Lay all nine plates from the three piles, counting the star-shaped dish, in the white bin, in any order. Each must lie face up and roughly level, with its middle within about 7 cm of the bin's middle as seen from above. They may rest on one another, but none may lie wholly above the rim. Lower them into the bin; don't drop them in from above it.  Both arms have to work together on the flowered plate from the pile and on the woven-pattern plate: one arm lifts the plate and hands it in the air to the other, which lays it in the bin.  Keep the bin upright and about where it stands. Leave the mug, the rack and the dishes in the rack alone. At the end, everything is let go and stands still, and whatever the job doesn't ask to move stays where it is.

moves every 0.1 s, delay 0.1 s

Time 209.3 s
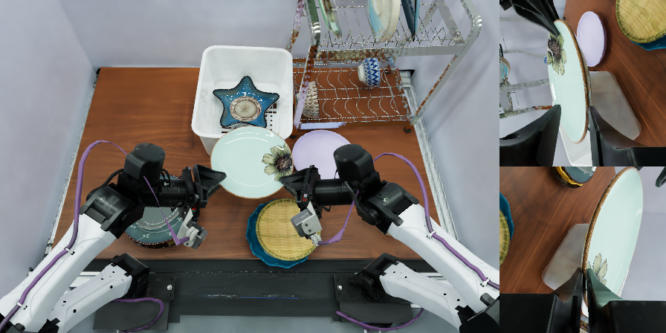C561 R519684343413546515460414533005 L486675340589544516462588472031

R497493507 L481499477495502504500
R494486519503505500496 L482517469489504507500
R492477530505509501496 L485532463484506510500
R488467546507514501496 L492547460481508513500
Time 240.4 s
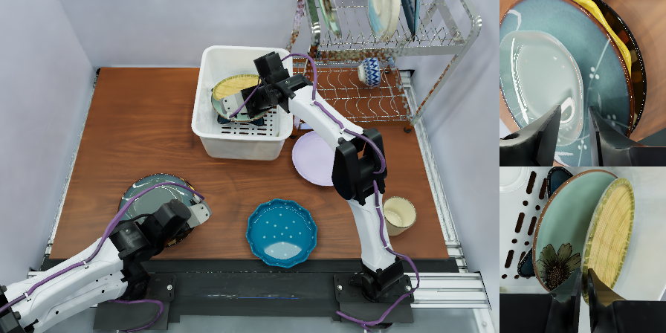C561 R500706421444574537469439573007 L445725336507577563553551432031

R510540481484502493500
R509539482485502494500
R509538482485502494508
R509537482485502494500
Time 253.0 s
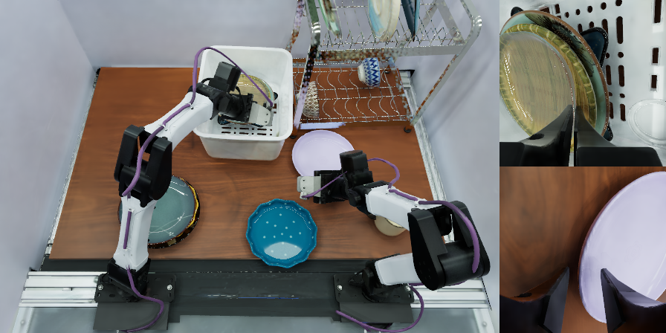C561 R557735368458578546500449586036 L496715419548579539482552416003

hold
hold
hold
hold
R500500500500501500463 L500500499500500500517
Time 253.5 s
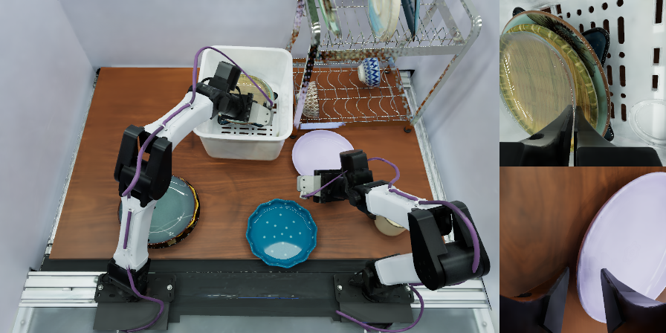C561 R557735368458578546500449586036 L496715420548579539482552416003

R500500500500501500463 L500500499500500500517
R500500500500501500476 L500498499500500500515
L500496498
R500499500 L499491495
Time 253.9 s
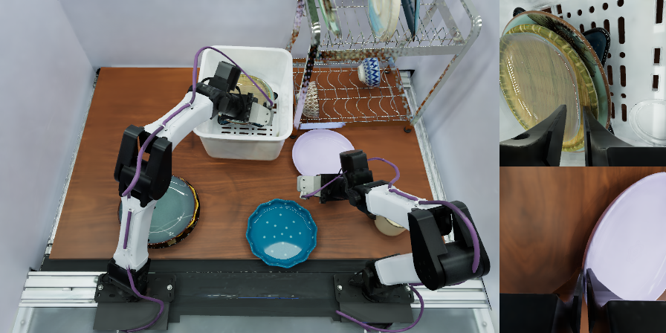C561 R557735368458578546500449586004 L496714420548579539482552417019

R500498499 L498485492
R500495494498501500497 L497477488
R501492489497500500497 L496467485
R502483489496500500497 L494456479
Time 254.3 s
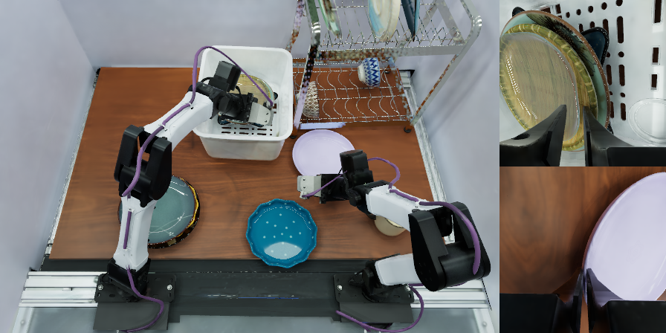C561 R557735367458578545501450587004 L496714419547579538482551416019

R502475491496500500497 L494447475501499500500
R504465491496503498497 L489443466499496500500
R506459487496507497497 L485445459497493501500
R515457475495514494497 L477452449494489503500
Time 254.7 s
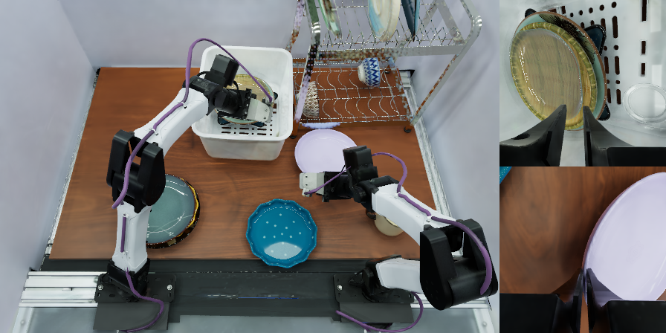C561 R558727365459580544503453588004 L494703414548579538482551416019

R523458465495521491497 L470459443491487505500
R530460455495525490497 L464467435489484506500
R536461452496529489497 L458475429487482508500
R531454456500526491497 L455484423486481509500
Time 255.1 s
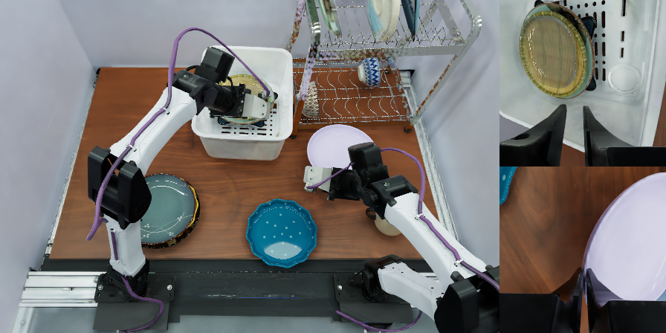C561 R562711357470581550515452587004 L489688401544581540490548413019

R522447462503521493497 L455487421486480510500
R501442477505509496497 L455492419488480510500
R485440490507499498497 L455495419489479510500
R468447501506490500497 L454502419491478511500
